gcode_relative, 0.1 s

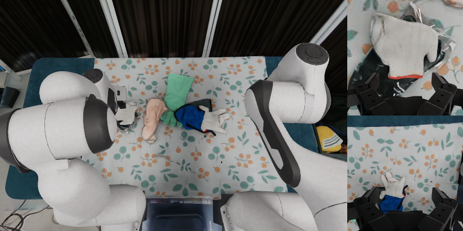R 333 -253 324, 1 -1 -100, -100 -1 -1, 85. L 405 328 54, 0 0 -100, -99 -13 0, 85. Camera 1 44 1098, 35 1 -93, 4 -100 1

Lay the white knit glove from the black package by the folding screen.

T2 G91 G1 X-0.2 Y0.1 Z-3.1
